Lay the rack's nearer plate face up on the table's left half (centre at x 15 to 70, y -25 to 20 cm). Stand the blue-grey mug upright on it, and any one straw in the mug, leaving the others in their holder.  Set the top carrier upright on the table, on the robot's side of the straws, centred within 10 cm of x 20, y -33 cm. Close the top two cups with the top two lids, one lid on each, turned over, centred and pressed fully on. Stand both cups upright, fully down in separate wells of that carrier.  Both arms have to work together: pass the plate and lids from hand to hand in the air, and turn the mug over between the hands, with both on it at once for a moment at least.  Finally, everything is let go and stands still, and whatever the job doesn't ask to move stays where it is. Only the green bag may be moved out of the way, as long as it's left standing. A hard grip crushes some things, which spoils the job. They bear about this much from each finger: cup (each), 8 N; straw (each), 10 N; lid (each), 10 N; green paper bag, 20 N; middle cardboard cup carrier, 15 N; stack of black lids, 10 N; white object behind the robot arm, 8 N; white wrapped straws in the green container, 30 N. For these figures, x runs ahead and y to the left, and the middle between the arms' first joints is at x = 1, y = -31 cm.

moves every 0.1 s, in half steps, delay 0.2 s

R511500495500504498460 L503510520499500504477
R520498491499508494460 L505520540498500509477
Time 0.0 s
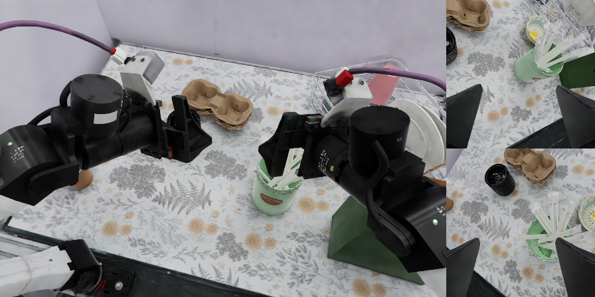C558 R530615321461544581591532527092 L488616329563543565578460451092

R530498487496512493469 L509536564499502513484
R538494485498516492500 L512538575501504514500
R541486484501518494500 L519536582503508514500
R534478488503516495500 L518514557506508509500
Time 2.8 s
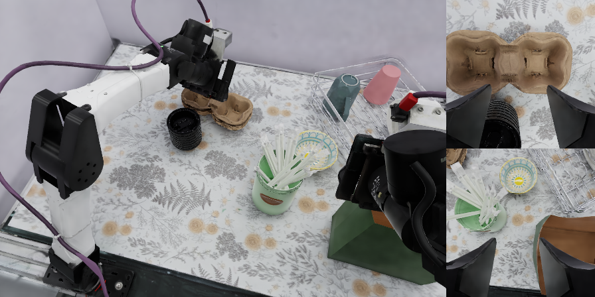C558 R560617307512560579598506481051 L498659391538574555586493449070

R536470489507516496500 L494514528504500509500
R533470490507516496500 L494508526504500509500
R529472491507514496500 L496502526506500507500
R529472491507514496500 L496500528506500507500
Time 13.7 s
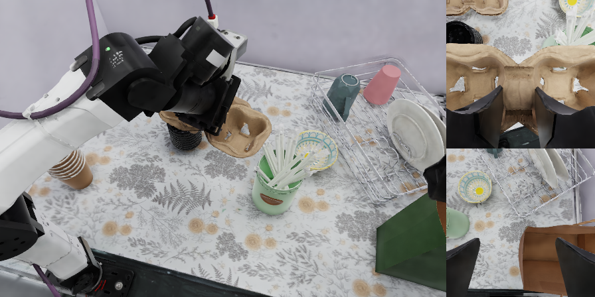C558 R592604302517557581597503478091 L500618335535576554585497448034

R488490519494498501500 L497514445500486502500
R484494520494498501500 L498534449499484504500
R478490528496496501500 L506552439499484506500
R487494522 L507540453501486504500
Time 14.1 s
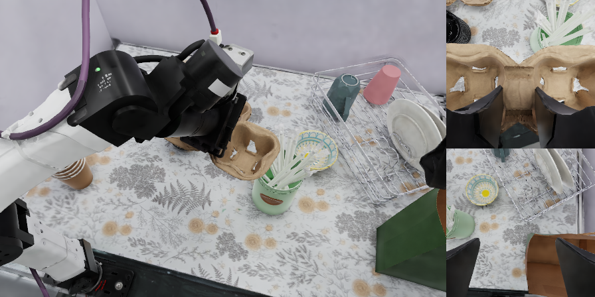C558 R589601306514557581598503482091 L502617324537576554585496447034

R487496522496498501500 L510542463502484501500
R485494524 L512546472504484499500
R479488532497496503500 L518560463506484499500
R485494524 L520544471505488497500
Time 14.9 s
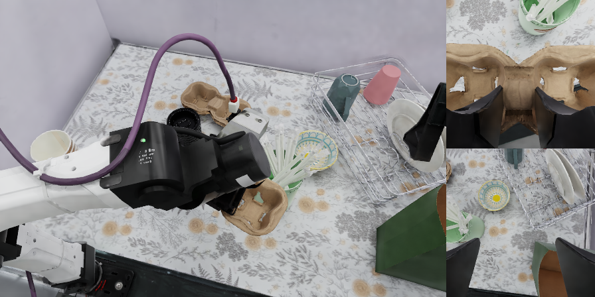C558 R583597314508559581599504488091 L506633307534578552585499447034

R483500525498500500500 L526556488507488494500
R482500527498500500500 L527564494507488494500
R475496533498498500500 L530582487508490498500
R481500525 L524564490506490499500
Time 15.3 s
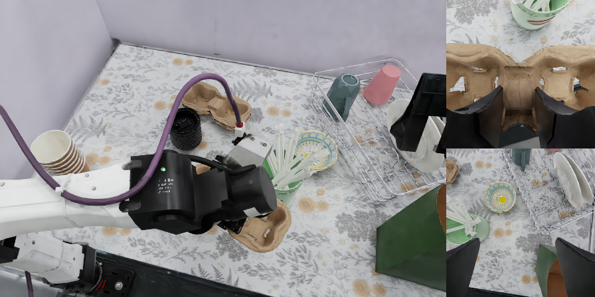C558 R579596318506559580599504490091 L509642302534578552585498447034

R481504525498500499500 L528566495508490498500
R479504524498500499500 L528576497508490498500
R472500529498498499500 L526596496509492502500
R481502523 L522578497507492502500
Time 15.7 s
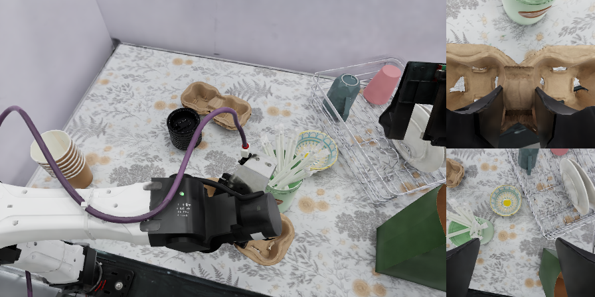C558 R575596322504560580600504493091 L512651299535578552585498447034

R479506525498500500500 L521578501506492501500
R475508526498498500500 L519578504508492498500
R470504530 L515582505508492498500
R462506538498496500500 L512584505506492501500
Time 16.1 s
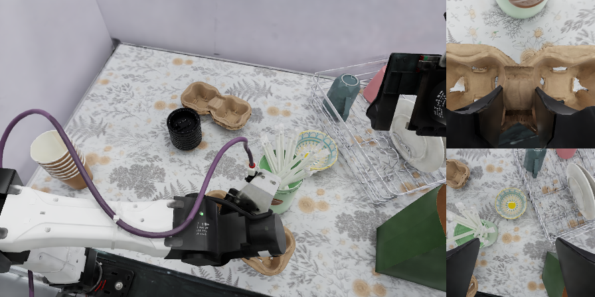C558 R571596326501561580600504495091 L514662297534578552584499446034

R457508543500496498500 L512574507508492500500
R450510547500496498500 L509562510508492498500
R448512547500496500500 L507558511508492498500
R468506537 L502542510506492499500
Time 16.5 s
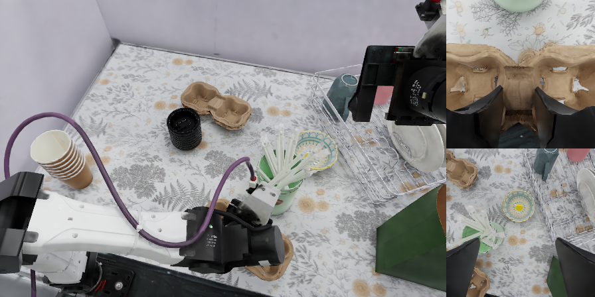C558 R563598331497562578600504500091 L515673296534578552584500446034

R471502536504500501500 L500536510506492501500
R473500533506500499500 L500532510506492501500
R467500535506498499500 L496536511507492502500
R474502529 L492536510507492504500
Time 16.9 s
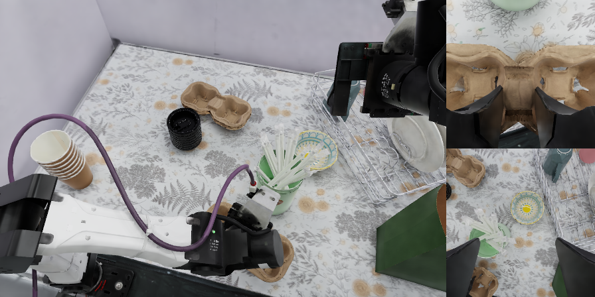C558 R558600335495564577600504502091 L517676296536578552584498446034

R481502525 L490532511507492504500
R485498522506502501500 L492528510507492504500
R483496523506502501500 L490526511507492504500
R483498523506500501500 L490528511507492504500
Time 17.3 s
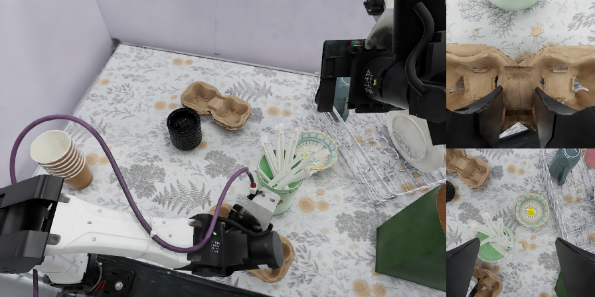C558 R554601338494564577600504504091 L517678296536578552584497446034

R483500525 L488528511508492506500
R485502522 L488528511508492506500
R485500522 L488528511508492506500
R488498519 L488526511508492506500
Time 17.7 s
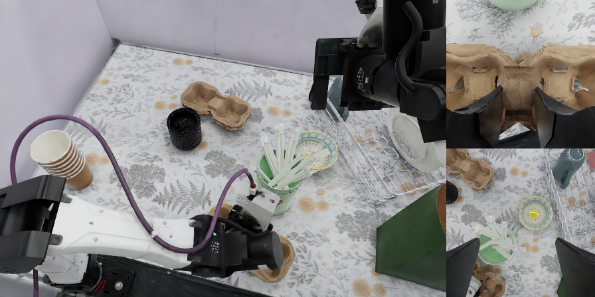C558 R552602339493564577600504505091 L517679296536577552584497446034

R494496516 L488524511508492506500
R497496513 L488524509506492507500
R499494513 L488522509506492507500
R498494511 L488522509507492504500
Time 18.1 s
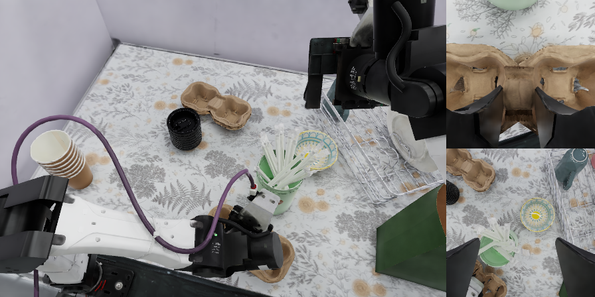C558 R550602340493564577600504505091 L517680296536577552584497446034

R498496509 L490520509505494505500
R498498507 L491512506505494503500
R499500504 L497502505
R500504502
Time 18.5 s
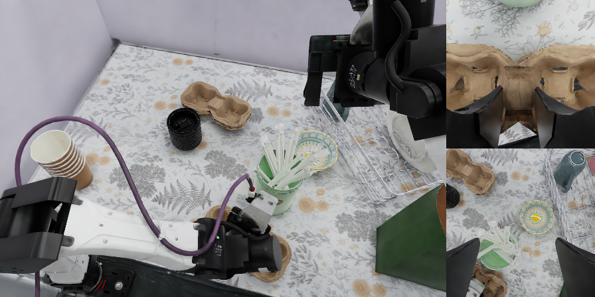C558 R550601341494562578600504505091 L515683297532577555586501448034

hold
hold
hold
hold
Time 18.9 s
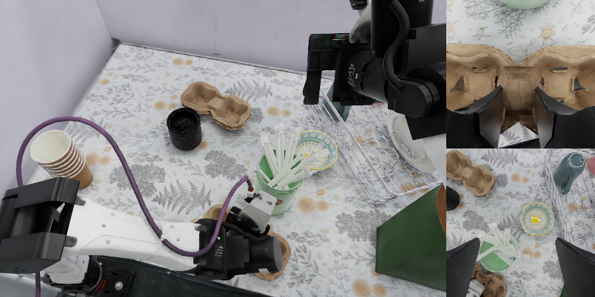C558 R550601342494562579600504504091 L515683298532576556586501450034

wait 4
R481510509498496500500 L502502500
R461518519498494499500 L502504500
R445526529498490499500 L502504500
R437532538498490499500 L502504500
R439526539500492500500 L500504500500502500528
R443516538502494501500 L501504498500502500528
R441512537505494503500 L500504500500502500522
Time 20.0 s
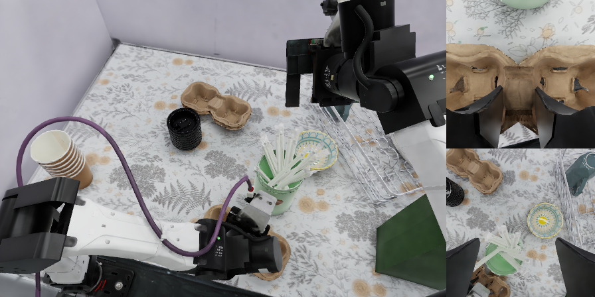C558 R541608346490565575599503510091 L515683298532576556586501450039

R441510537505494503500 L500504498
R440512535505494503500 L498506499
R440514533505494503500 L498504499
R440516533505494503500 L498490499
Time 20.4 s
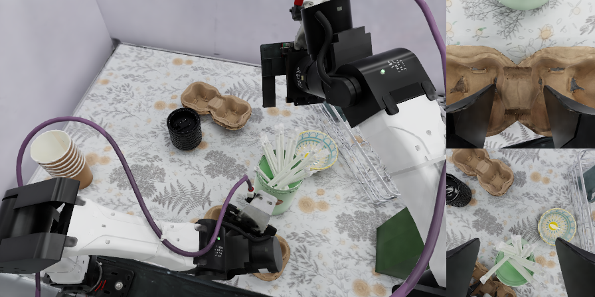C558 R532613350487566574599503515091 L516683298533576556586500450061

R440516531505494503500 L498474499
R443514530507496502500 L498444500
R445514529507496502500 L499414502500504500500
R459506524507496502500 L504402501501506496500
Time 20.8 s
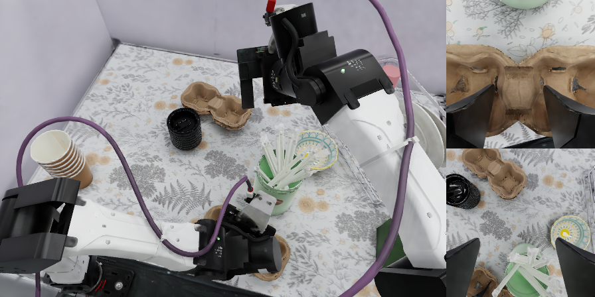C558 R523619354484566573598503519091 L515683298531577556586502450061

R460508522 L495390515505514488494
R462508521504496501500 L482396529507522488494
R460506522 L474404537510528489488
R458510520504496501500 L461422552510530489488
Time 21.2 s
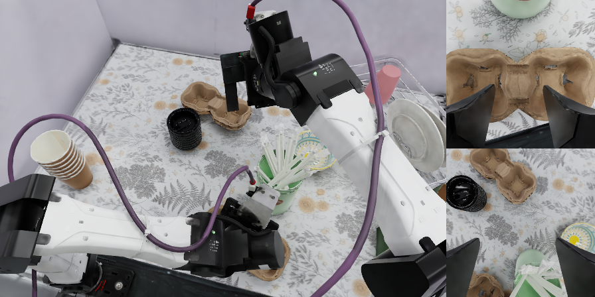C558 R517623356482566573598503521091 L516670298537574556584499445056

R460512520502496501500 L457440562510532489488
R461512518 L458448566510534489488
R459512518504496501500 L460452567511534485488
R459514518504496501500 L464452566510536483488
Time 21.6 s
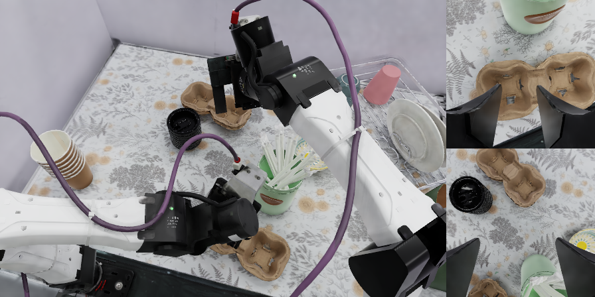C558 R511627358480567572597503524091 L507661308546570555578499437040

R457514518504494501500 L464458564512538483488
R457514518504494501500 L464462564512540481488
R459516518502496501500 L465466562512542481488
R459516516502496501500 L465468560512542481488
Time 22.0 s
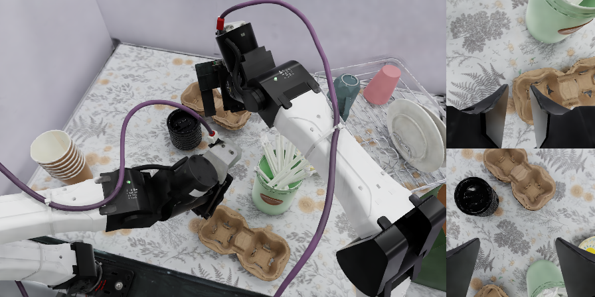C558 R505631360479567571596503527091 L498657320554565553571498429023

R470506513 L488468536510536483489
R470506513505496503500 L489470531512538481491
R468508512505496503500 L484472535512538481494
R462512515505496503500 L465474552513538478495
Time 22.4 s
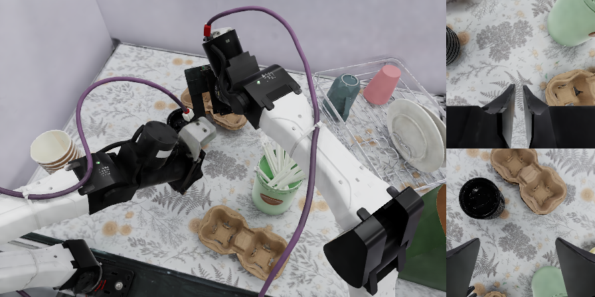C558 R500635361477568570596502529091 L491656329562562548563497422005

R468512512 L477470540512530481500
R468518512502496500500 L483472533514536480500
R468514512502496501500 L483476533514540480500
R462512515502494501500 L466484547513540478500
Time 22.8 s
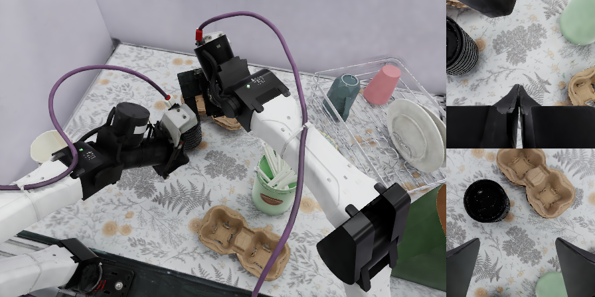C558 R496639362476568569595502531091 L483656338569557545557496418000

R458516514502494501500 L454488558515538478504
R458522512502492501500 L462482554517544475500
R461528507500492500500 L466474555521546475500
R461526507502492501500 L467466559524546472500
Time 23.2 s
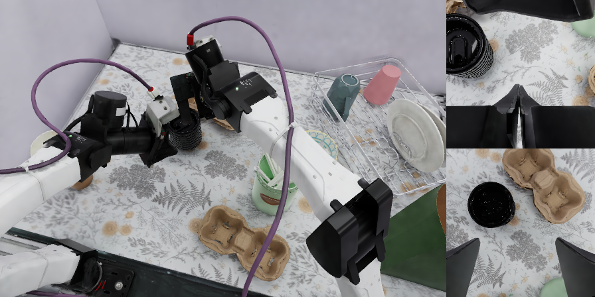C558 R491643364475568568594502533091 L473660347575554538549492413000

R459526508502492501500 L464466558524546472500
R457526508502490501500 L461472552522546470500
R459530508500490502500 L461480551520546471500
R463530509500490502500 L463486544517542469500
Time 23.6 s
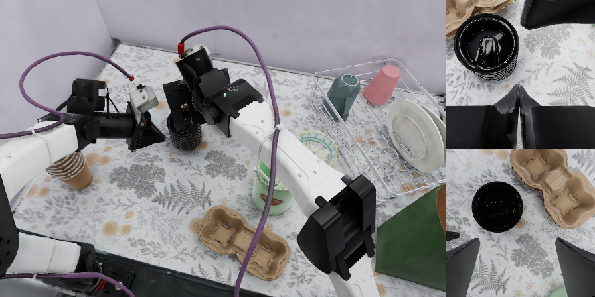C558 R487649364473569567594502535091 L464662359584546530536495407000

R469524507500490502500 L472486531515538470500
R471516507502488501500 L480482519513534470500
R470512505502488501500 L492480510511530471500
R472512503502488501500 L501478506510524471500
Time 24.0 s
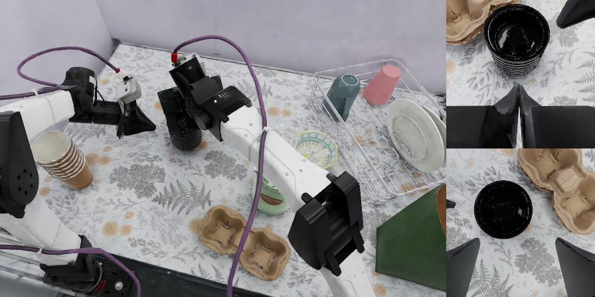C558 R484655365473570566593502537091 L457667368590540518520498402000

R472512503502488501500 L506480501507520470500
R476508502502490501500 L508476498506514472500
R478510501502490501500 L505472505504510472500
R480512501500490500500 L503470505504506474500
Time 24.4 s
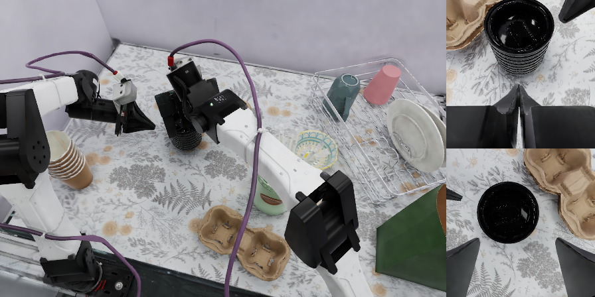C558 R481657365471569566592502539091 L457670370593535508508501400000

R480516501500490500500 L502468510502506475500
R482520500498490499500 L502470510502504475500
R484514500500490498500 L500468510500502475500
R485502499500492500500 L501464504499498478500
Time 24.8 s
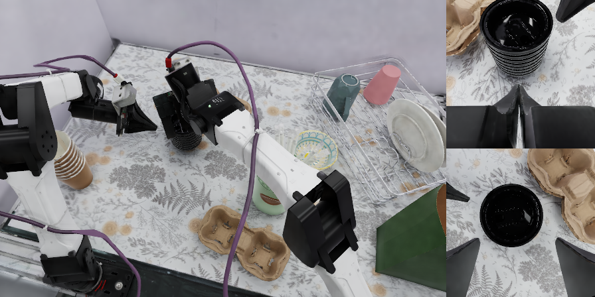C558 R480659366470570565592502540091 L457672371595531502501504400000

R485494499502492501500 L501460504497494480500
R485490499502492501500 L499456504495492481500
R485492499502492501500 L499456506495492481500
R487492499502494501500 L499458506495492481500
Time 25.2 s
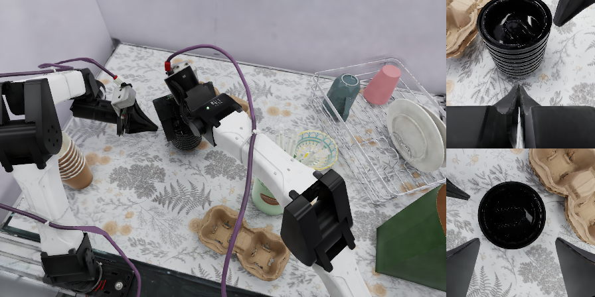C558 R480660366470570565591502541091 L457673371595530500498505400000

R492496500 L500458508496492482500
L499464506496492482500
L501474504495494487500
L504484501498496490500
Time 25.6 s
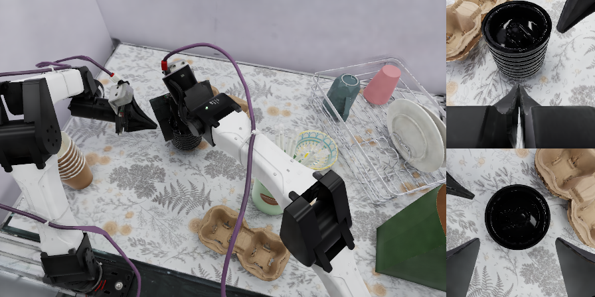C558 R478659365468569564590502543091 L457670372597526502501504400000

L504492501
hold
hold
L500504498
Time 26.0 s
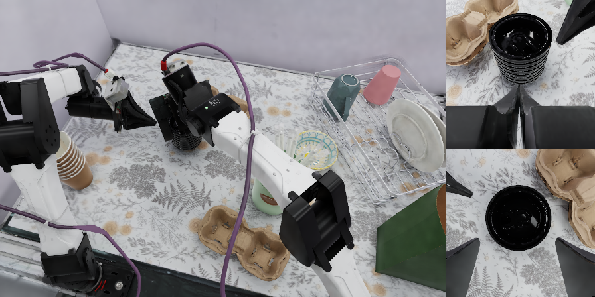C558 R478659365467569564590502544091 L457667372598521503503503400000

L500504498
L500504498
L500504498
L500504498
L500504498
L500504498
L500504498
L500504498
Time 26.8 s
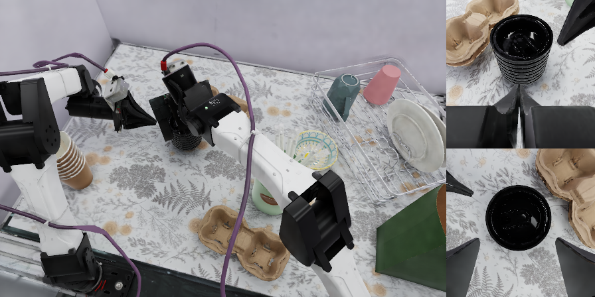C558 R478659365467569564590502544091 L457667372598521504503504400000

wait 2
R500506502 L503500497
R500512502 L510500498
R499520504 L518498498
R498528507 L521492501
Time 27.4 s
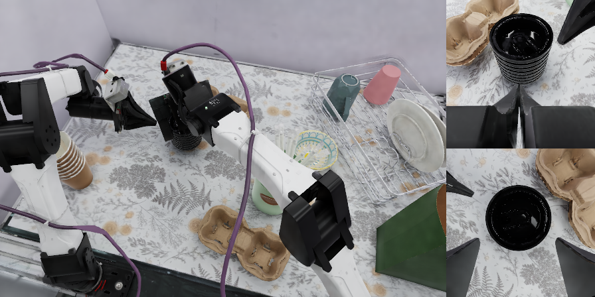C558 R478659366467569564590502544091 L457668372598521504503503400000

R498536507 L525482502
R500536502 L522474505506502501500
R500534502 L520472506506502501500
R501528504 L520476506506500501500
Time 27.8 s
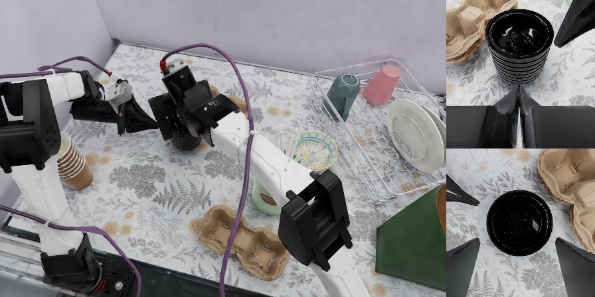C558 R477661367467568565590502544091 L459670371598522504504500400000

R498528507 L521478503
R498528509 L525476502506502501500
R498518507 L520472506508502500500
R498504507 L516476506508502498500
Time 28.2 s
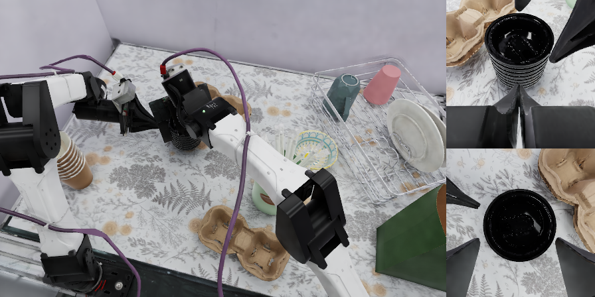C558 R477665367468570564590502544091 L461669371597522504504500400000

R499494504 L511480504506502499500
R499490504 L509480502506502499500
R500494502 L508480500506502499500
R500494502 L508480500506502499500
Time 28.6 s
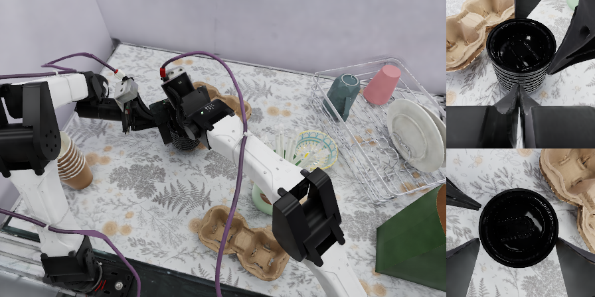C558 R476667368468570564590502544091 L462669372597522504504500400000

R502496501 L508480500506502499500
R502496501 L506482501506502499500
R502496501 L504488501
R502496501 L500494502
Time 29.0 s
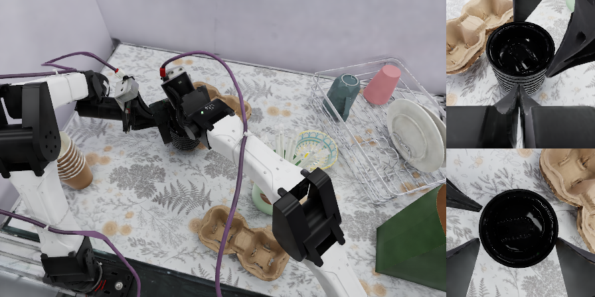C558 R476667368468570564590502544091 L463667372597522503503502400000

R502496501 L501498504
L501498504
hold
L500498502
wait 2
R502496500500500500495 L500498502500500500507
R500496500500500500495
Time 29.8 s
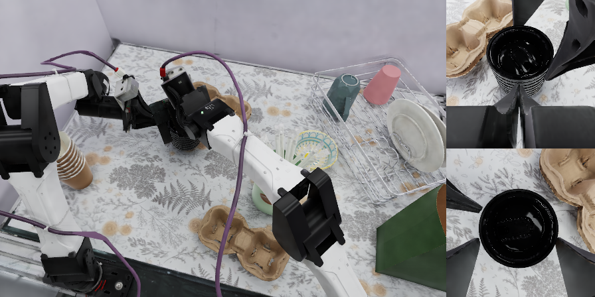C558 R476667368467570564590502544091 L463667372597522503503502400000

R500498500500500500495
R500498500500500500495
R500496500500500500495
R500496500500500500495
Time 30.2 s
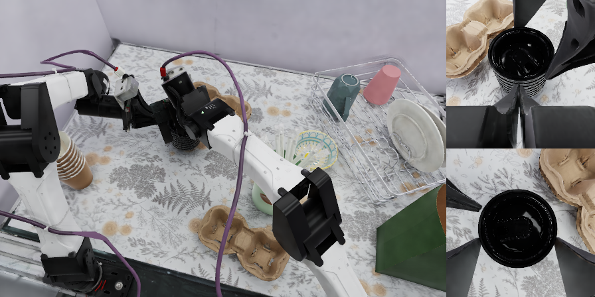C558 R476667368467570564590502544089 L463666372597522504503503400000

R498496500500500500507
R496498499 L504500499
R491502498 L506500499
R488512495 L510500498
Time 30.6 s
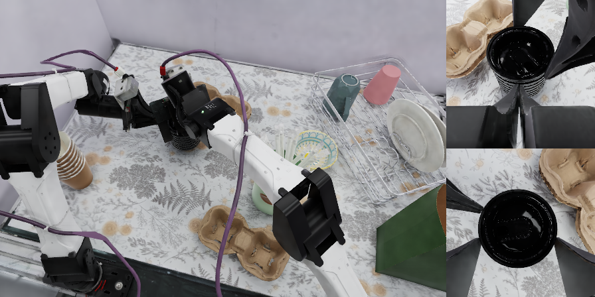C558 R476665369467568565590502544089 L463666372598522504503503400000

R490522492495500497500 L506500499
R495536489492500494500
R497542486490500494500
R497538486492500494500 L499500496
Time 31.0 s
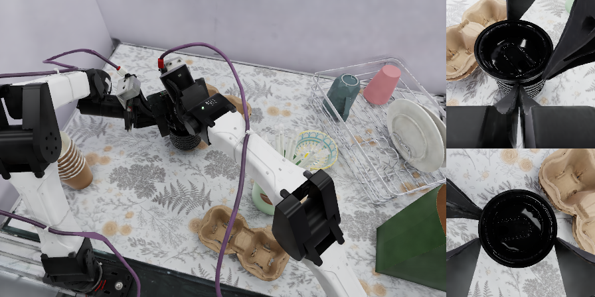C558 R475661370465566566590503544089 L464666372598522503502502400000

R495530489493500496500 L499500494
R495524489493500496500 L501500494
R496516491495500495500 L501502494
R498508490495500495500 L500502498
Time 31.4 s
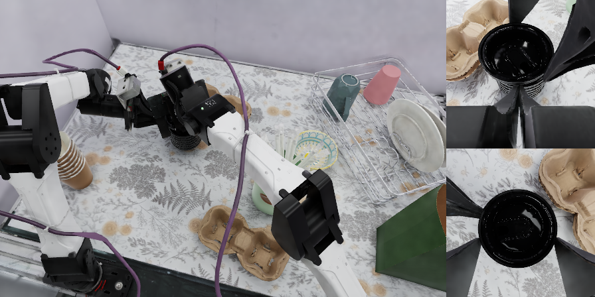C558 R475662370466567566590503544089 L464666372597522503503503400000

R500496490495500497500
R504488491495500497500
R506490490495500495500
R504496489495500495500
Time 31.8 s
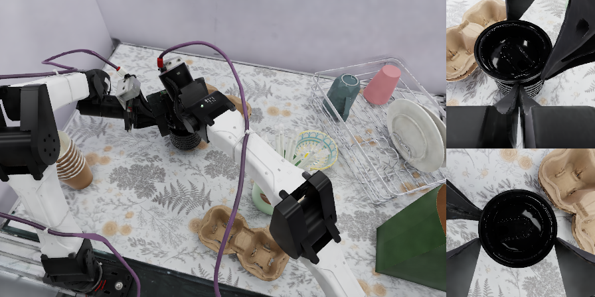C558 R475659370466567566590503544089 L464666372597522503503503400000

R504514489492500494500 L488506501
R505528486490500494500 L478508501
R504532489492500494500 L478508503
R502530489492500494500 L475510506
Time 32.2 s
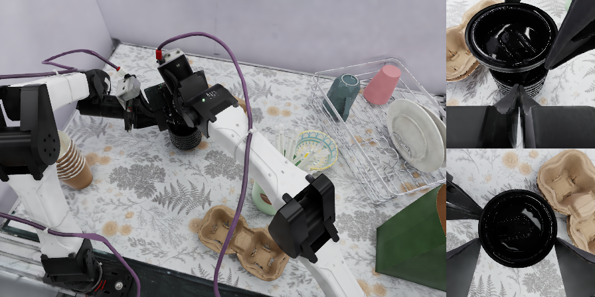C558 R475655369466567566590503544089 L464666371598522503502503400000

R502530489493500496500 L471516507
R502528491493500496500 L469516507
R500526492495500495500 L468516505
R499520494 L470516505
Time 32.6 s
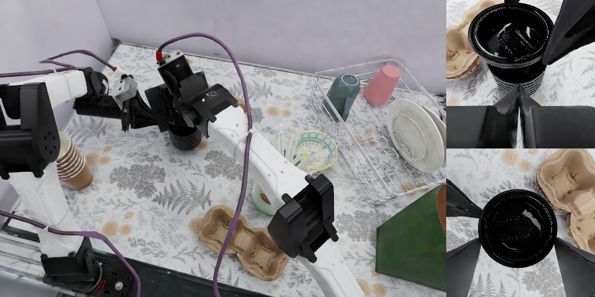C558 R475656369466568565590503544089 L462666371598522503502504400000

R499518496 L470516503
R501516498 L476516504
L482516502
R500488502 L486514501
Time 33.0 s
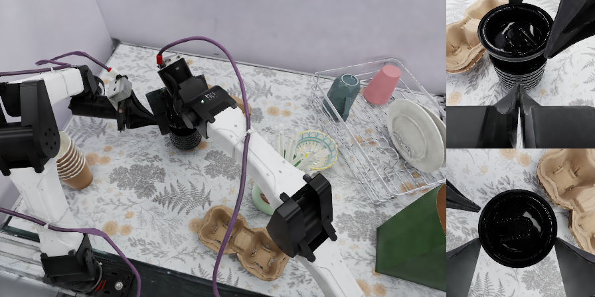C558 R476660368468571563590502544089 L459666372598521503502504400000

R500486502 L488514503
R500486502 L489514505
R499486502 L487514505
R499486502 L489514505
